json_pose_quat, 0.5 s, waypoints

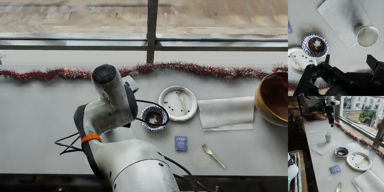R 421 171 250, 10 -4 -99, 18 98 -2, 88. Camera 82 81 1039, 46 -1 -89, -2 -100 0
{"arm": {"position": [0.421, 0.171, 0.250], "rotation": [0.052, 0.092, 0.994, -0.014], "gripper": 0.088}}

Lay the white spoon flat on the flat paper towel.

{"arm": {"position": [0.431, 0.146, 0.257], "gripper": 0.038}}
